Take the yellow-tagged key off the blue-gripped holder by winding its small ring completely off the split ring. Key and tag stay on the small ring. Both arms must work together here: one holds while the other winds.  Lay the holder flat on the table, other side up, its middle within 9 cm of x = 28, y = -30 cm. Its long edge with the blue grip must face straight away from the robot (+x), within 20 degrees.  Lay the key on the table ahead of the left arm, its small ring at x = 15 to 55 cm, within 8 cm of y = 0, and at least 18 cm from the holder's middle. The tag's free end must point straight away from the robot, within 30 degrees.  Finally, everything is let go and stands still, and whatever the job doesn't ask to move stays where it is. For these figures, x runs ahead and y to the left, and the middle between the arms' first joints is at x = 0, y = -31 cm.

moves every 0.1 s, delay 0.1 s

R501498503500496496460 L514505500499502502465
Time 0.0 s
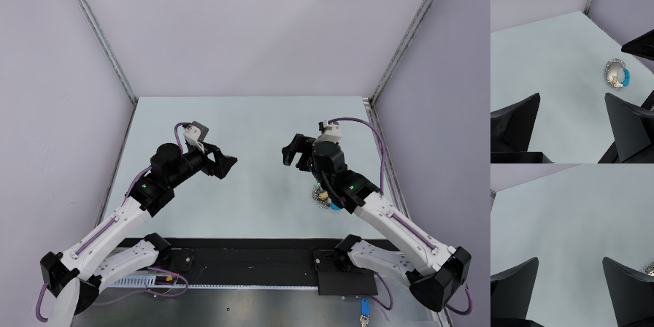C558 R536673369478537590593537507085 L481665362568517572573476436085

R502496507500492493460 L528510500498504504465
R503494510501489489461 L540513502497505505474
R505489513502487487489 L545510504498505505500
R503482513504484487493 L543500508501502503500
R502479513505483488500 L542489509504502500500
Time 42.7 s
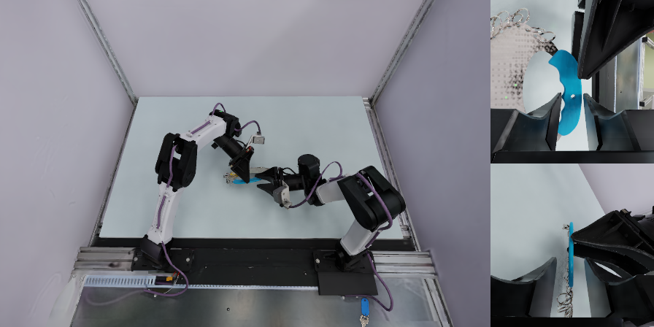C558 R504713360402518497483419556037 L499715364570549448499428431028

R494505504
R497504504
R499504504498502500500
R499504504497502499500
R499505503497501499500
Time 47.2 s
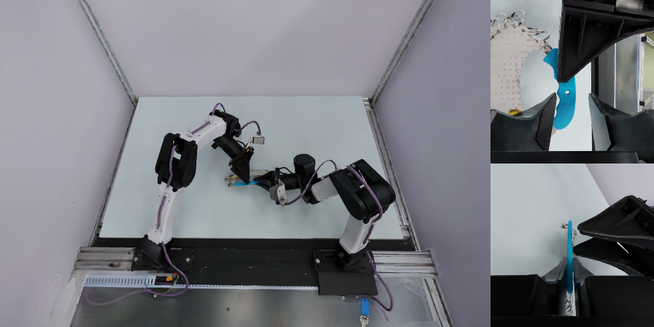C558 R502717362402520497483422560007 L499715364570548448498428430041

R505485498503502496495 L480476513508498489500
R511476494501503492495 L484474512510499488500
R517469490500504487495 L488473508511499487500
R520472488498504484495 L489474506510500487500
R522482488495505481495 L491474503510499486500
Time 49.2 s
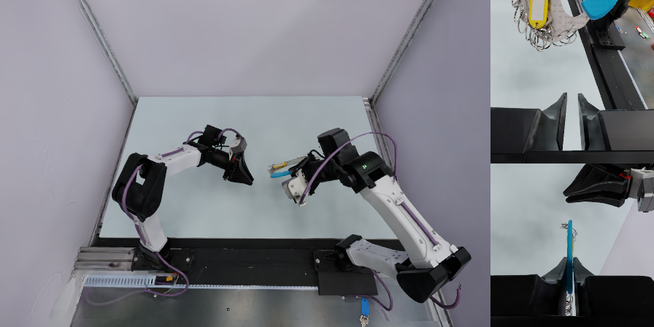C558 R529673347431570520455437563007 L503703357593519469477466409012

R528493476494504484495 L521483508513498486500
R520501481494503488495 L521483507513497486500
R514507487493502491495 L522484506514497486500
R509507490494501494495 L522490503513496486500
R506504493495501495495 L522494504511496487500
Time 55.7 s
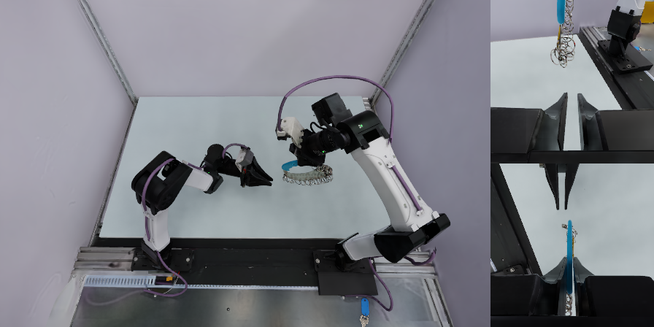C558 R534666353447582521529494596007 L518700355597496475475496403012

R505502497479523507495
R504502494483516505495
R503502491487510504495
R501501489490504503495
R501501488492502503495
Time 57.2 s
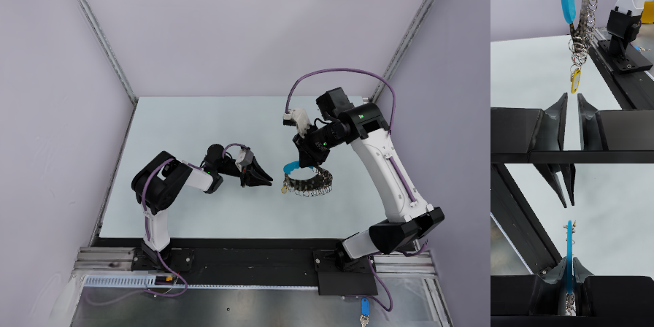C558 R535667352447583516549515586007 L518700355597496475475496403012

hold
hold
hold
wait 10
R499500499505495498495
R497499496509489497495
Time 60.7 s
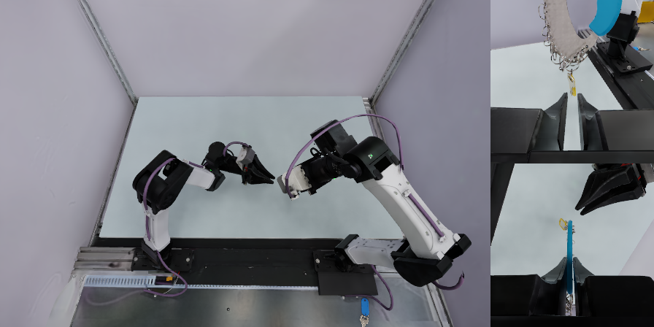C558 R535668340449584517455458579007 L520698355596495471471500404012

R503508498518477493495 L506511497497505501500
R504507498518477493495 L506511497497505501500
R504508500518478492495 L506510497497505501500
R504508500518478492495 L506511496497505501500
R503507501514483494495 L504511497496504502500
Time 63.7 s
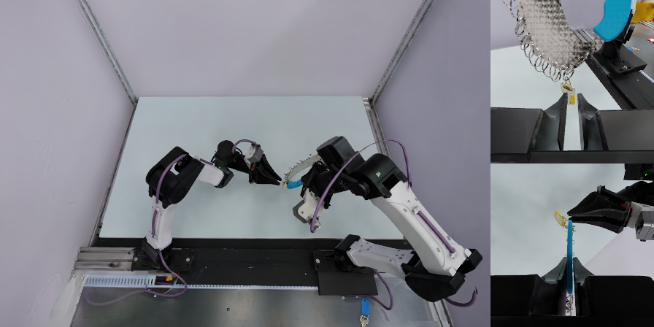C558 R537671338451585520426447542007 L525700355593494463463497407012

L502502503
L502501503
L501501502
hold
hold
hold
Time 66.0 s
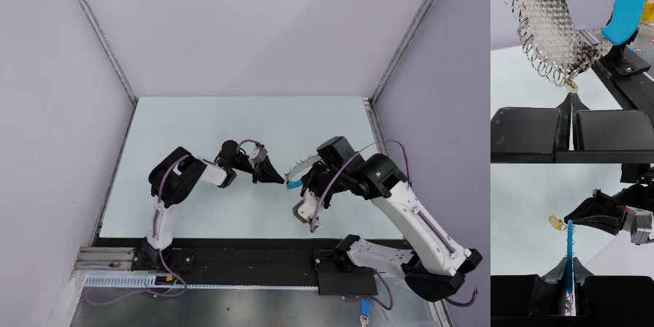C558 R537671338451585520426447542007 L528701356593495464464497407000

hold
hold
hold
hold
hold
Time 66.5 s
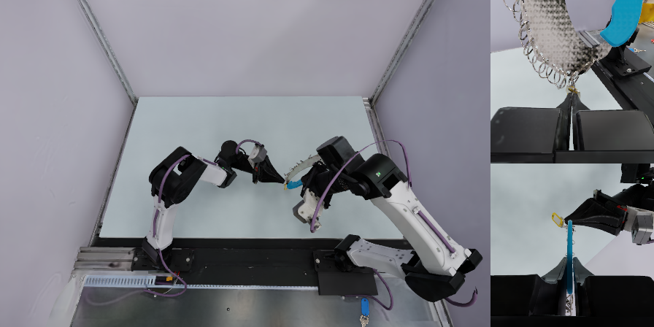C558 R537671338451585520426447542007 L528700356593494464464498407000

L499502499
L499502499
L499502499
L499502499
L499502499
L499502500
L499502500
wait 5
R500501498504498498495 L500500500500500501514
R499503497507496495495 L499500499500500501513
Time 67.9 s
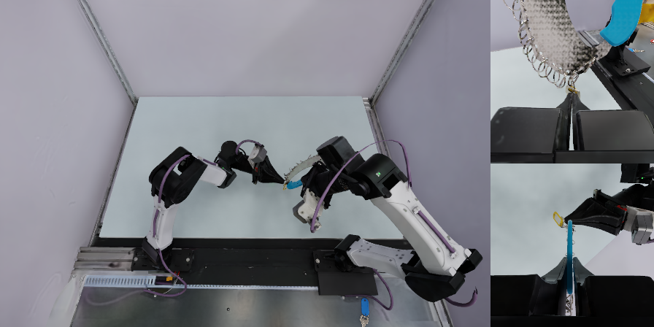C558 R537671338451585520426447542007 L528701355593494464464497407000

R500504496510494493495 L499499499500500500512
R502506499513495491495 L498498498
R503507504514496490495 L498496499
R502506506516496490495 L498495498
R502505508516496490495 L499493499
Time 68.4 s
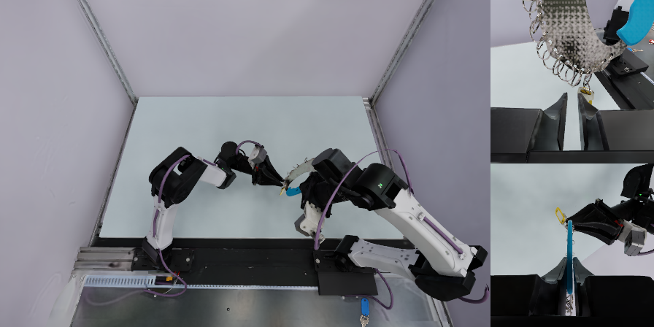C558 R536673333454586521419450529007 L528702355593495464464495407012

R502504509517496491495 L499493499
R503503509518496491495 L499492500503501498500
R503503510518496491495 L499492500503501498500
R502501511515498493495 L500492499503501498500
R502499513512501495495 L500493499
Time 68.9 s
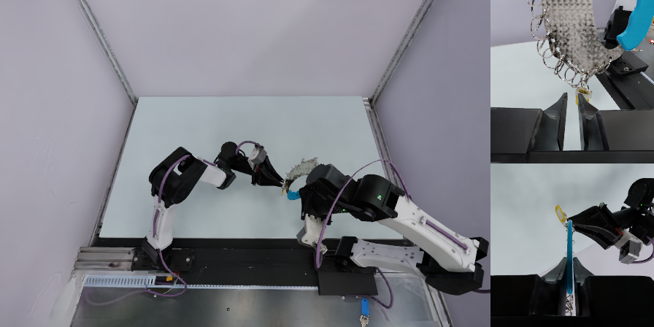C558 R536675330460587528412455515007 L528702355593495464464495407012

R501497514509502497495 L500493499
R500498513508502498495 L500494500
R500498512507502498495 L500494499
R500498512506502498495 L500494500
R500498510505501499495 L500495500
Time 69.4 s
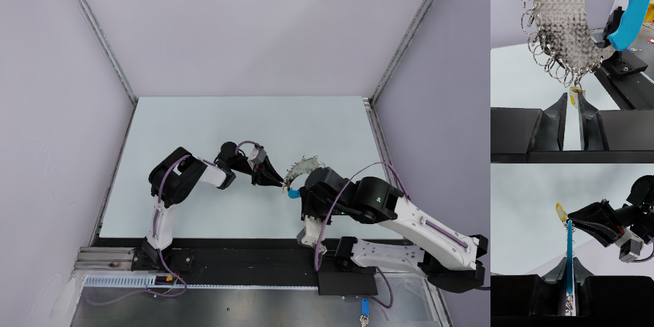C558 R536675332462587533411456512007 L528701354593494463463496407012

R499499507504501499495 L500497501
R499500504
hold
hold
hold
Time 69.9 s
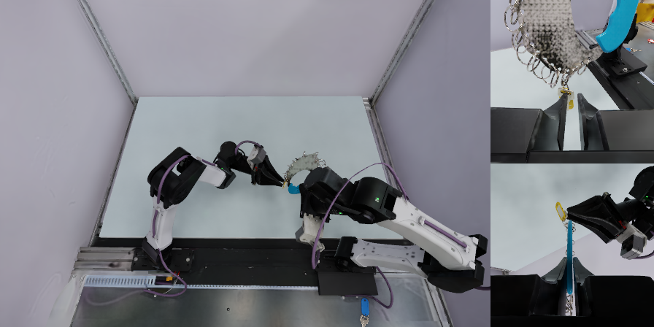C558 R536675334463585537411456511007 L527700354593494463463497407012

hold
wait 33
L502501501
L503500502
L504500503
L504501503
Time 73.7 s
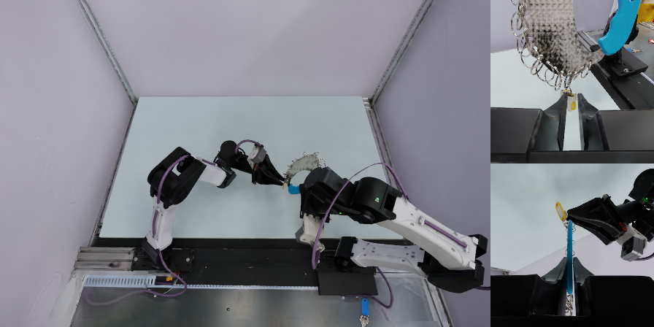C558 R536675334463585537411456511007 L528699355593494463463498407012

L502503502
L501504502
L500505502
L501505501
L501505501
L501504501
L500504501
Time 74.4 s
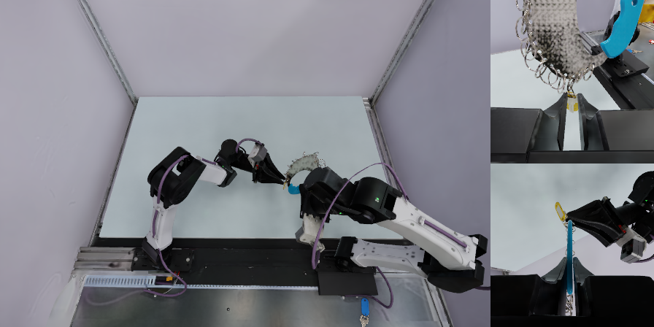C558 R536675334463585537411456511007 L528699355593494463463498407012

L500503501
hold
hold
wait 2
L500500500500500500495
L500500500500500500495
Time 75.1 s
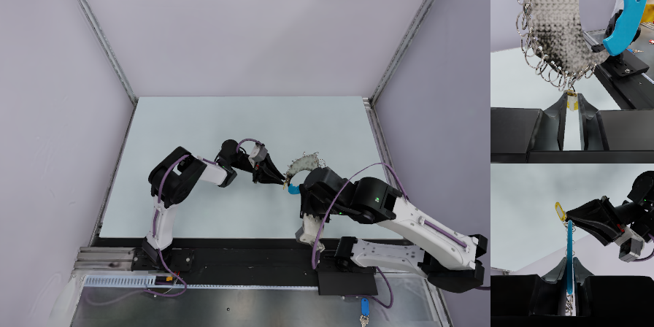C558 R536675334463585537411456511007 L529700356593494463463497407012

hold
hold
hold
hold
L500500500500500500494
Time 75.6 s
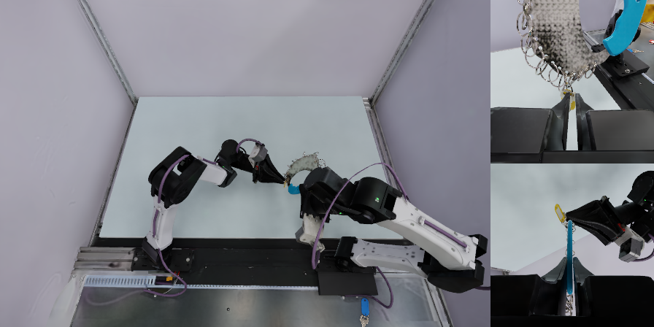C558 R536675334463585537411456511007 L529700356593494463463497407006

L500500500500500500494
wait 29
L500499499
L500498499
L499497499
L499496499
L499496499
L499496499
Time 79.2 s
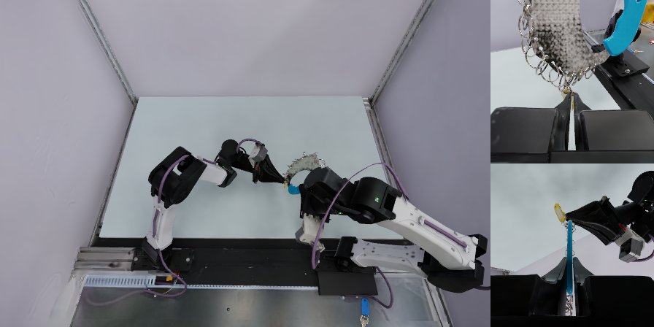C558 R536675334463585537411457511007 L529700356593494463463497407002

L499496499
L499495499
L499495498
L499495499
L499495499
L499495499
L499495499
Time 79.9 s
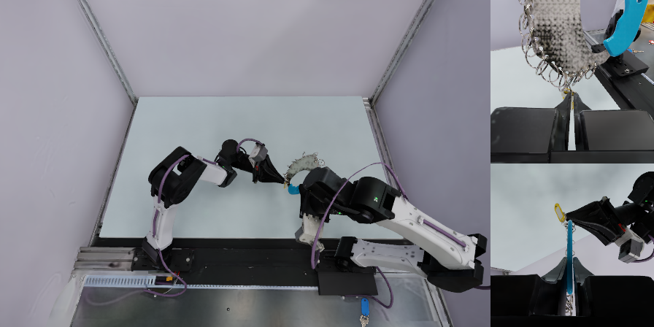C558 R536675334464586537410457511007 L529700356593494463463496407002

L499496499
L499497499
hold
hold
hold
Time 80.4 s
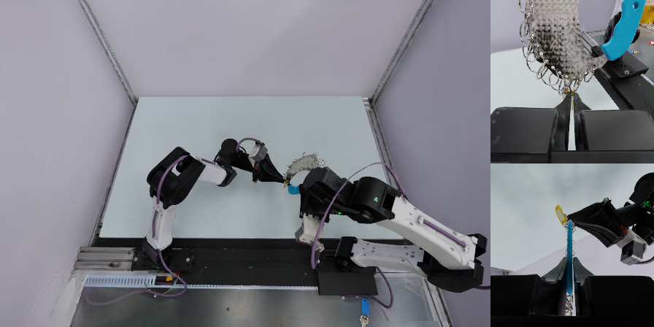C558 R536675334464586537410457511007 L528699355593494463463497407002

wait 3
R499498501497503502495
R498496502493507505495
R497495503490510507495
R497491504489513509495
R497492503488514509495
R498493502487514509495
R499493501486514509495
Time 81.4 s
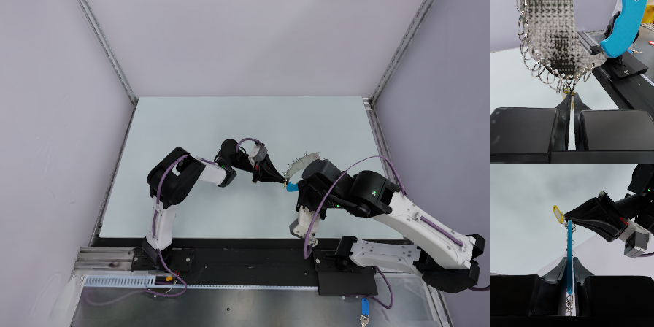C558 R534673336461586534416452525007 L528699355593494463463496407002

R500494501486514509495
R500493501486513510495 L501500500
R500494500486513510495 L502500499
R500495501486513510495 L503500499
R499494500486513510495 L503499499
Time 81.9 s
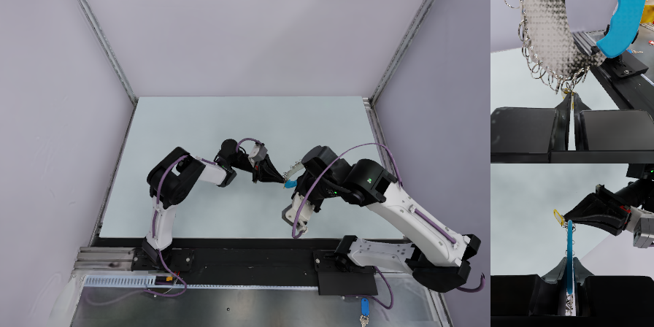C558 R534671338459586529427450545007 L528699355593494463463497407002

R499494500486513510495 L504499499
R498494500485513510495 L504499499
R499494500485513510495 L504499500
R499494500485512510495 L505499500
R499494500485512510495 L505499500
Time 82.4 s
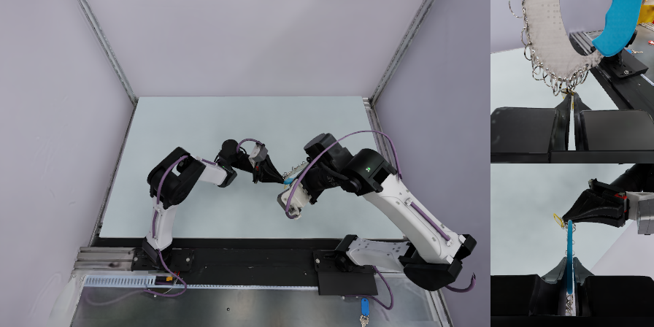C558 R534670341455586525441450563007 L529699355593494463463497407002

R499494500485512510495 L505499500
R498496497488509508495 L505499500
R498497495491505506495 L504499501
R498498493494502505495 L504499501
R499498494496501504495 L503499502
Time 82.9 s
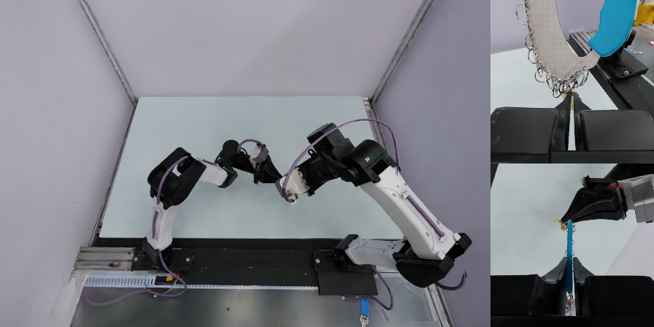C558 R534669343451585521452454575007 L529699354593494463463497407002

R499497495496500503495 L503498502
R500497495497500503495 L502498502
R500497495497500502495 L502498502
R499499495498500502495 L501498502
R500500496 L500499502
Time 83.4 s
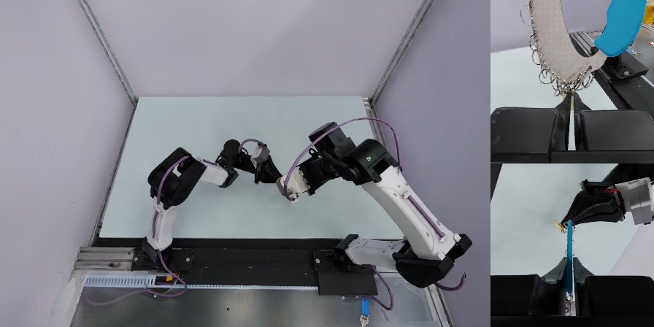C558 R534668342449584520454454576007 L530699354593494463463496407002

R500500497 L500499501
R500500497
R500500497
R500500497
R500500498
R500501498
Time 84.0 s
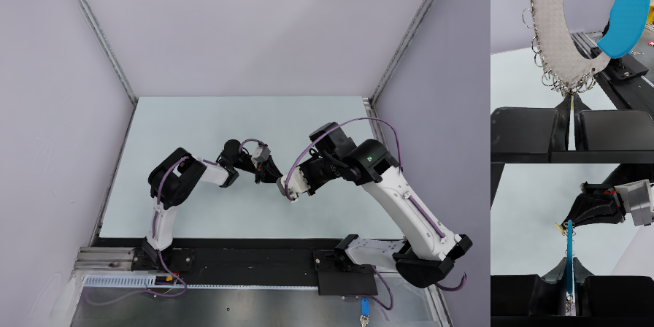C558 R534668342449584520455454577007 L531698354593494463463497407002

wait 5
L500502500
L501502500
L501503500
L502504499
L502504500
L502504500
L501504500
L501504501
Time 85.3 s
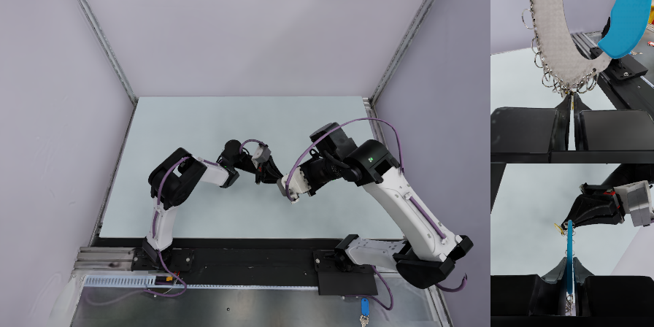C558 R534668341448583519455454577007 L531698354592494462462497408002

L501504501
L501504501
L501503501
L501504501
L501504501
L500504500
R500499503 L500503499
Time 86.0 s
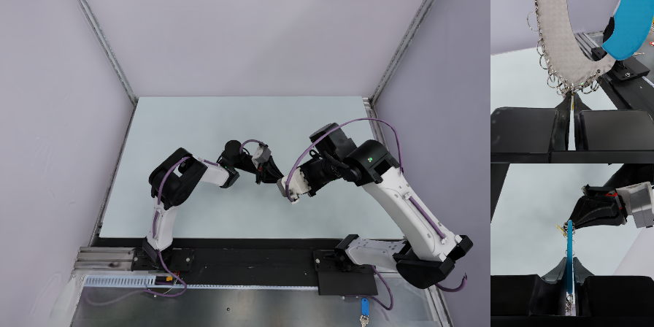C558 R534669341449584518455455577007 L531698354593494463463497407002

R500498503 L500502499
R500498503 L500502499
R500498503 L499502499
R500498503 L499502498
R500498503 L499501498
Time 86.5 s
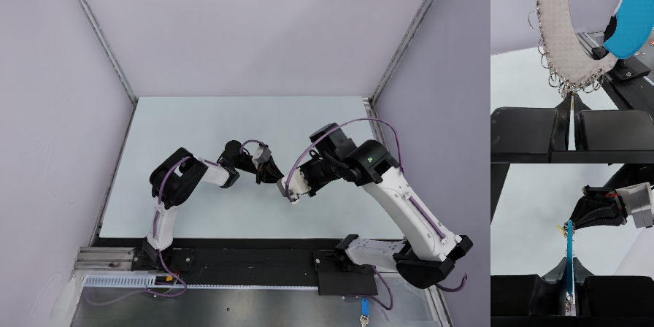C558 R534669341449584518455456577007 L531699354593494463463498407002

R500498503 L499501498
R500498503 L499501498
R499498503 L499501498
R499498502 L499501498
R500498503 L499501497
R500498503 L499501496
R500498503 L499501494
R499498502 L499501494
R499498502 L498501493
R499498501 L498501493
R499499501 L498500493
L499498494
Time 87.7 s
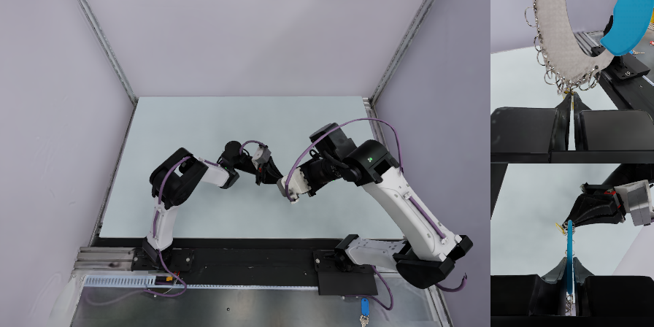C558 R534669341449584519455455577007 L531700354593494463463497407002

R499499500 L499498495
R499499500 L498497496
R498499500 L498497496
R498499500 L499497496
R498498500 L500496497
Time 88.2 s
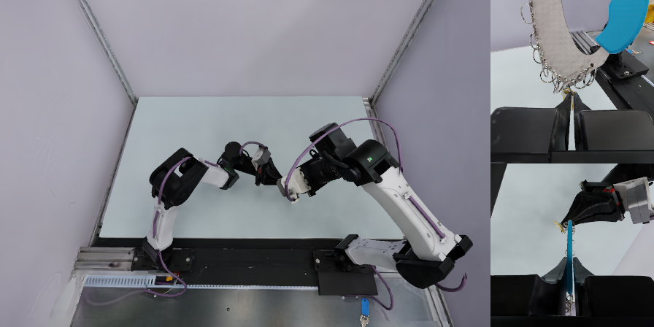C558 R534669341450584519455455577007 L531700353593494463463496407002

R499498500 L500496499
R498498500 L500496500
R498498500 L500497501
L500498501
hold
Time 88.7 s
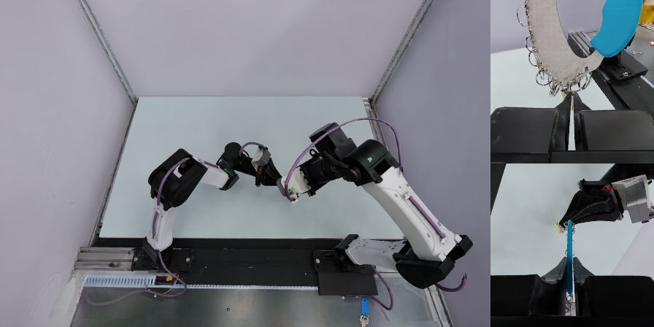C558 R534668341449584520455455577007 L531699352593494463463497407002

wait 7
L501501501
L502501502
L503501502
L503500502
L504500503
L505500503
L505500503
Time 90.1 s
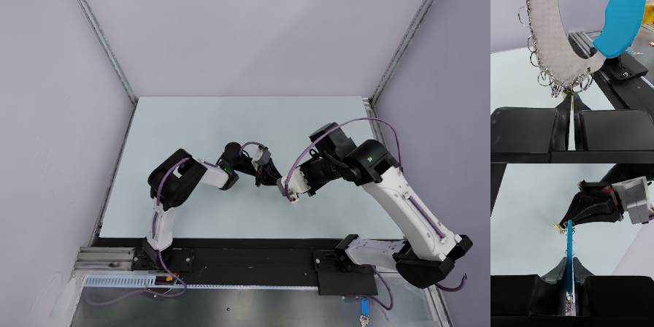C558 R534668341449584519455455577007 L531699352593494464463496407002

L505499503
L505500503
L505500503
L505500503
L504500502
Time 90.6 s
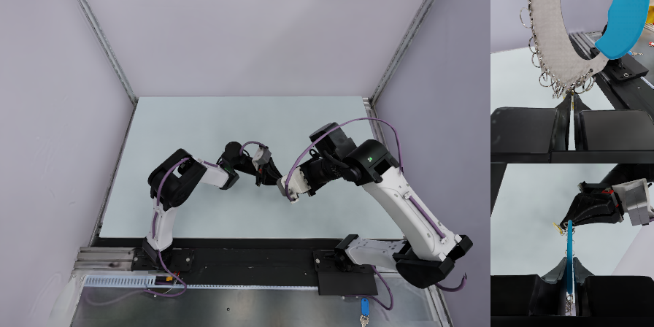C558 R534668341449584519455455577007 L531699352593494464463496407002

L503502501
L502503501
L502503500
L502503500
L501502499
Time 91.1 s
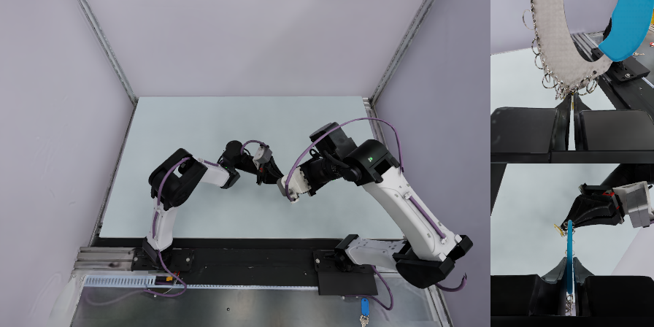C558 R534668341449584519455455577007 L532698353593494464463497407002

L500502499
hold
hold
hold
hold
